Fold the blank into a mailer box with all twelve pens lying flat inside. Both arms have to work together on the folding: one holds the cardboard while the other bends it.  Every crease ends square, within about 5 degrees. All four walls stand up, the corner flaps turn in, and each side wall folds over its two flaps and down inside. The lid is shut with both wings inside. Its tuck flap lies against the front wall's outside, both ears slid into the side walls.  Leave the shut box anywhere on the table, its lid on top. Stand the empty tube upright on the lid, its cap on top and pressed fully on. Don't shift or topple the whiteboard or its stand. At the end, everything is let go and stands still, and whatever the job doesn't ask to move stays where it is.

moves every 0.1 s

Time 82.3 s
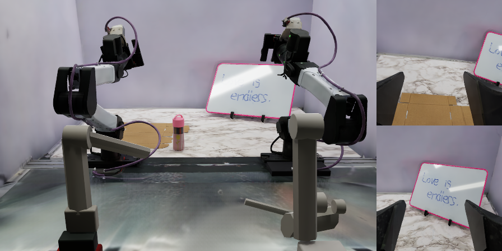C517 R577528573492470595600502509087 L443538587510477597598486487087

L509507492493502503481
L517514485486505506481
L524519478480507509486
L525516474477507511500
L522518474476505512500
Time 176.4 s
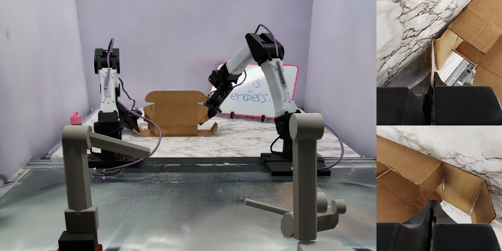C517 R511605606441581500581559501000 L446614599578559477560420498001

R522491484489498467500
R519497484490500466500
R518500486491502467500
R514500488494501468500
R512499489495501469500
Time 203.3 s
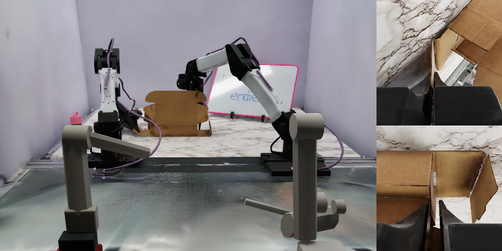C517 R505612599498600494600502503010 L446614599577559476560420498001

R499502506
R499503506
R500505504
R501506504
R501506504
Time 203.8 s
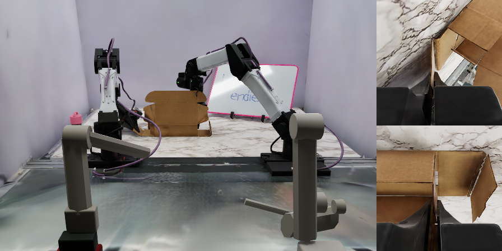C517 R505611600497600495600503503005 L446614599577559476560420498001

R501507504
R502508502
R502509500
R502509499
R501506499
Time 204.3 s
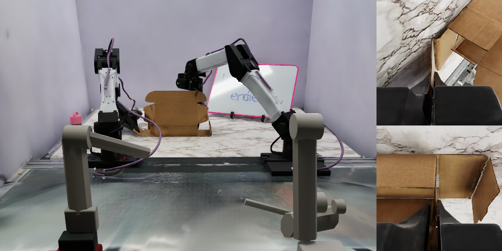C517 R504612600498600495600503503005 L446614599577559476560420498001

R501502500
hold
hold
hold
R500499501500500501521
R500499501500500501521
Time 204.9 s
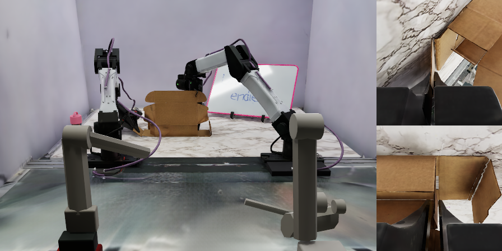C517 R504613600498600494600502503017 L446614599577559476560420498001

R500499501500500501516
hold
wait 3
R505491497498499498507
R511483493495498495507
R505474505499499498505
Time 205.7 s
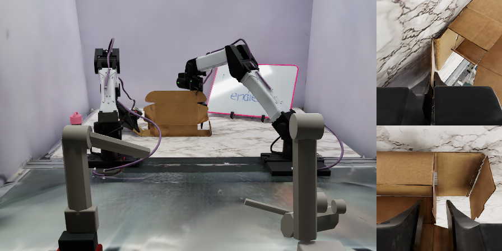C517 R505609601498600494600502504032 L446614599577559476560420498001

R498471516503499502500
R497473520509500506500
R500475519513499509500
R517480507507499502508
R529475503502498497508
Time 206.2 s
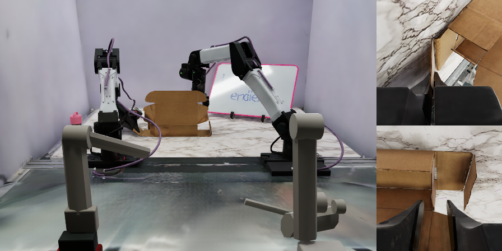C517 R506601605493600499600507505036 L446614599577559476560420498001

R531474504500498494507
R532488511505499498500
R530499517511499503500
R520516516512500505500
R506519521514500507500
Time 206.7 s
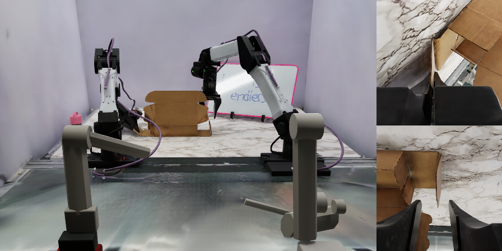C517 R518602607494600500600506504039 L446614599577559476560420498001

R492520524514500507500
R493520514509500504500
R497515505505500501500
R501512499502500499500
R503510496501500498500
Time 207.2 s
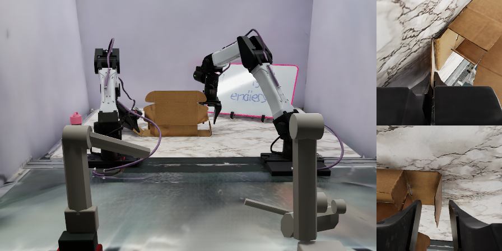C517 R518608609491599505600509504039 L446614599577559476560420498001

R504509495500500498500
R504510494500501497500
R504509495500501497500
R504509494499501497500
R504510494
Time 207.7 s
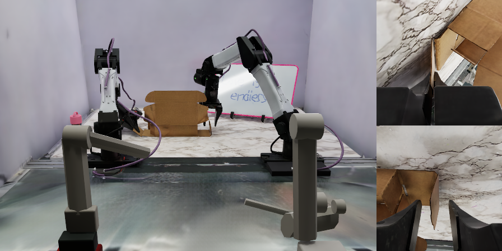C517 R519610608492600503600508504039 L446614599577559476560420498001

R504509495
R504508496
R502505498
R501505499
R500504499
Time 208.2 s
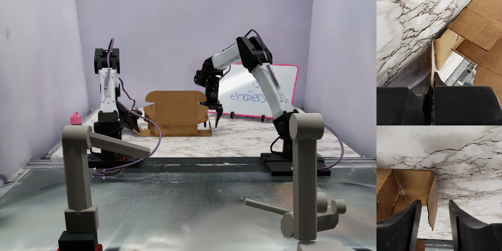C517 R520611607493600502600507504039 L446614599577559476560420498001

R501504499
R501504499
R501502500
hold
R498498501
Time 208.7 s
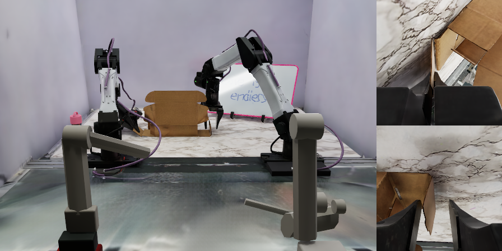C517 R521613607494600502600506503039 L446614599577559476560420498001

R498498500
R498498499
R498498499
R498498499
R499498499
R499498499
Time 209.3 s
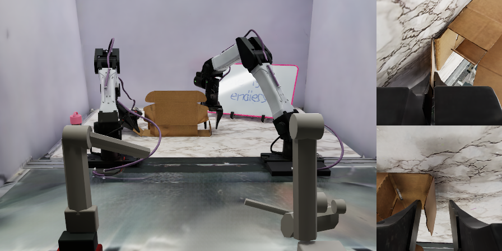C517 R520613607495600503600505503039 L446614599577559476560420498001

R500498500
R500498500
R500498500500499500461
R500498500500499500461
R500498500500500500472
R500498500
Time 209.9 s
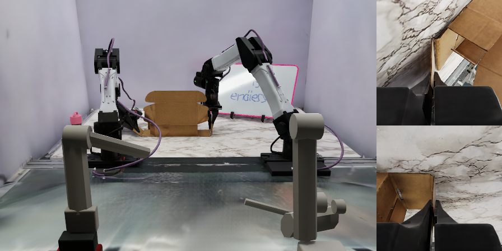C517 R520613607494600503600505502001 L446614599577559476560420498001

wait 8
R499498501
R499498501
R499498501
hold
hold
hold
hold
hold
hold
R503492495498501498500
R506484489495503496500
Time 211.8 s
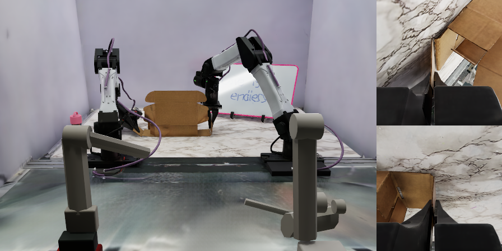C517 R520611607495600503600505503001 L446614599577559476560420498001

R500476490496502496500
R496473491497502496500
R490476491497503496500
R487482490496503495500
R482491491496503494500
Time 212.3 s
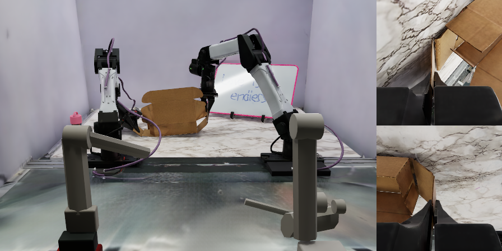C517 R515597606494600505600506502001 L446614599578559476560420497001

R480503492495503493500
R478518493494502492500
R477526493493502493500
R476525496495502498514
R477522500497501503514
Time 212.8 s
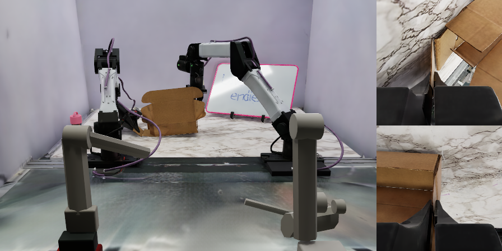C517 R504595606495600506600505503007 L446614599578559477560420497001

R479516501498501506528
R476513504499502509518
R473512504499502510525
R472512502499501510514
R471515502498501511511
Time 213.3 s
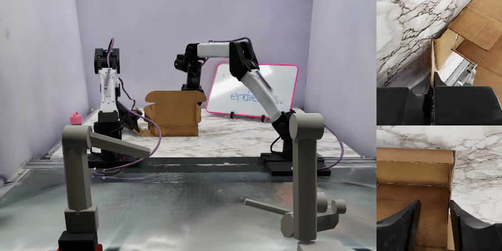C517 R499595606489599508599510504042 L446614599578559477560420497001

R472519503498501510500
R471520503497501511500
R472521503497501510500
R475524503497501508500
R477527502496501507500
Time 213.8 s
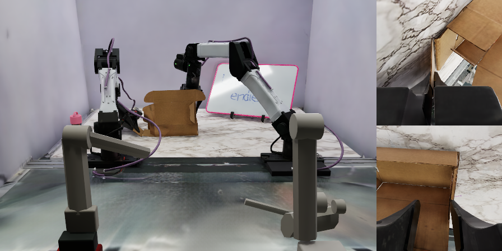C517 R498595606488599508599512503044 L446614599577559477560420497001

R478529502496501506500
R480532501496500505500
R480534501495500504500
R480533501495500504500
R480532501495500504500
R479529501496500506500
R478525501496500507500
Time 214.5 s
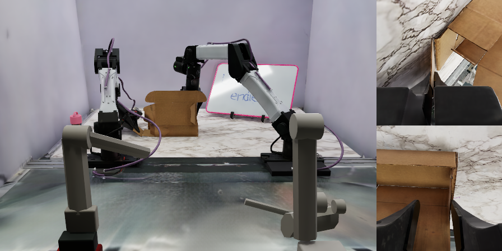C517 R498597606490599506599510503045 L446614599577559477560420497001

R478524501497501507500
R479524501497501507500
R479522501497500507500
R479518501498500507500
R479518501498500507500
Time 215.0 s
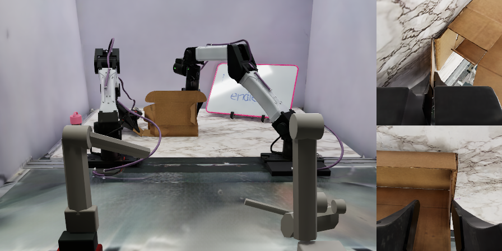C517 R498599606491599505600509503045 L446614599577559477560420498001

R479517501498500507500
R480516502498500507500
R480513502499500508500
R480510503500500508500
R480507503501500508500
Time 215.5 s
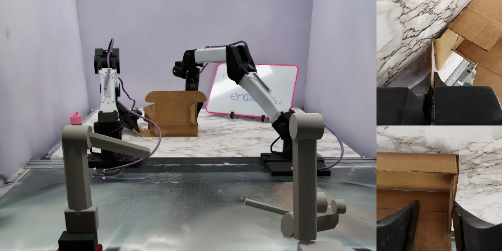C517 R498601606491600503600509502046 L446614599577559477560420498001

R481507503501500508500
R481507503501500508500
R481507503501500508500
R480505503501500508500
R480504504501500508500
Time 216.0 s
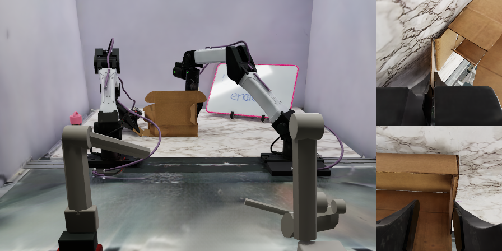C517 R498602605491600503600509502046 L446614599577559477560420498001

R481504504501500508500
R481504504501500508500
R481503504501500508500
R481504504501500508500
R481503504501500508500
R481503504501500508500
R489501504502500508500
R498498504502500507500
R505495506502500509500
R512484511504501511500
R514476513503501514500
R516468516503500516500
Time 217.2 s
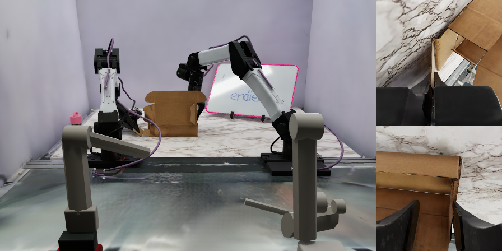C517 R499604605481598501598519501045 L446614599577559477560420498001

R513465516504500513500
R510462515505499510500
R504466514506500506500
R498471512506500502500
R494475512507500501500
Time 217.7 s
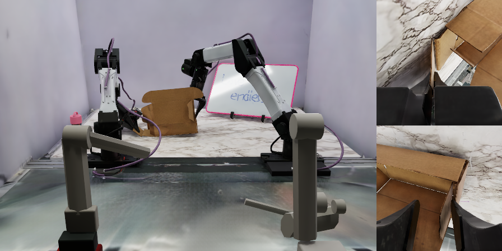C517 R497597607470595500595530501045 L446614599577559477560420498001

R491482511506500500500
R492498506504501498500
R490508505503501497500
R488511504503501497500
R484508503504501498500
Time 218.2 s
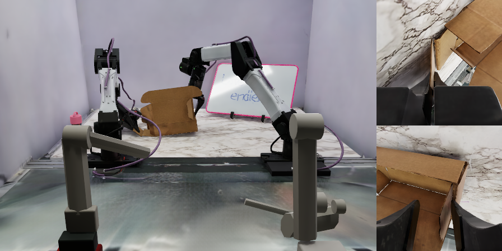C517 R497599608475597500597525501045 L446614599577559477560420498001

R481505503505501499500
R480503502505500500500
R478501501505500501500
R478500500504500501500
R477499499504500502500
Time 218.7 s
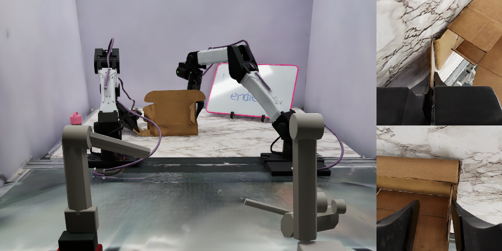C517 R498603608484599501599516502045 L446614599577559477560420498001

R478498498504500503500
R478498497505501503500
R478497497504501504500
R478496498504500505500
R478496498503500505500
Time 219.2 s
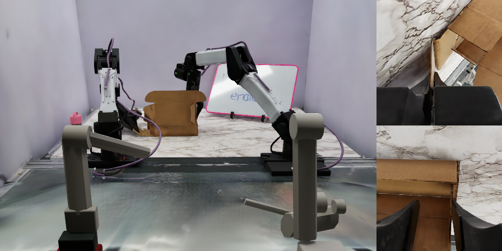C517 R498604608488599503599512502045 L446614599577559477560420498001

R478496498503500506500
R478496498503500506500
R478496498502500506500
R478496498502500506500
R478496498502500506500
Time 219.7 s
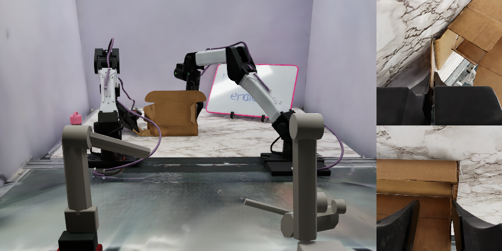C517 R498604608488599503599512502045 L446614599577559477560420498001

R478496498502500506500
R478496498502500507500
R478496498502500507500
R478496498502500507500
R478496497502500507500
R500500500500500500500
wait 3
R506495500501500501500
R512490500502499502500
R514487498504499500500
R517483496505500498500
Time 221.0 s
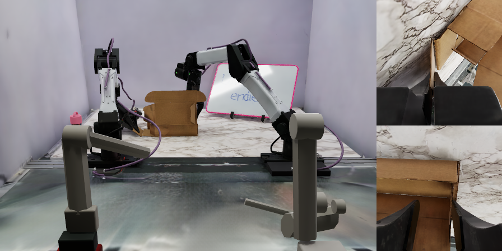C517 R498604608486599505599514503045 L446614599577559477560420497001

R516484493504500496500
R516484489504500496500
R516485487504500495500
R516485484504500495500
R515485483504501494500
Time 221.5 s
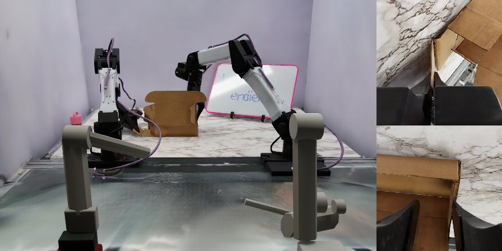C517 R499603604486599508599514504045 L446614599578558476559419495001

R514485484504501495500
R514485483504502495500 L499500500498498501500
R513484484504502496500 L498499500498497501500
R513484485504502496500 L498499500498497501500
R513484486504501496500 L498499500498497501500
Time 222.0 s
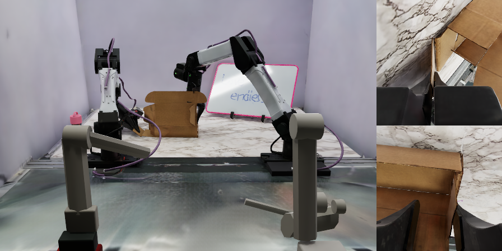C517 R499604599488599510599512504045 L447614599578558476559419494001

R513484490504502497500 L498499500498497501500
R513484489503501496500 L498499500498497501500
R513484489503501496500 L498499500498497501500
R514484490503501496500
R515484492503502497500
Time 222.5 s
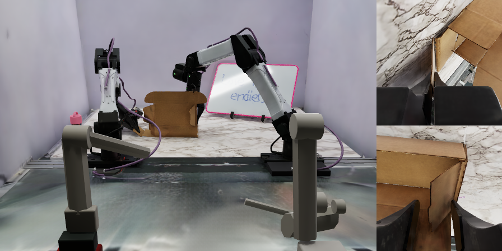C517 R498604595488599510599511504045 L447614599577559476559420496001

R515484495503502497500
R515484498503502497500
R515484500503502497500
R515484500503501496500
R515484500503501496500
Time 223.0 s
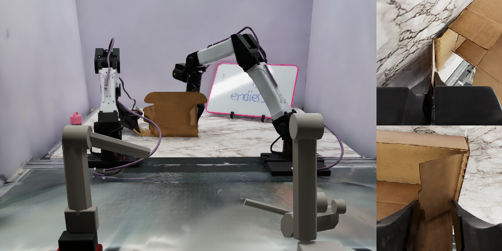C517 R498603594487599511599512504045 L447614599578559477560420497001

R515485501503501496500
R515488501502501496500
R515495501501501495500
R512501501501501495500
R509505502500501496500
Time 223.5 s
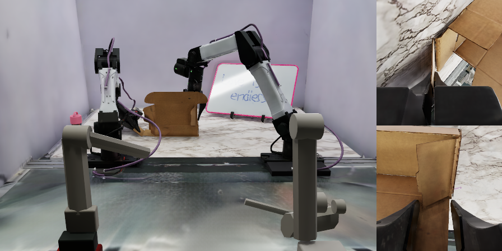C517 R500598593489599513599510504045 L447614599578558477560420499001

R506505502
R503503503
R500502502
R499502501
R499502502
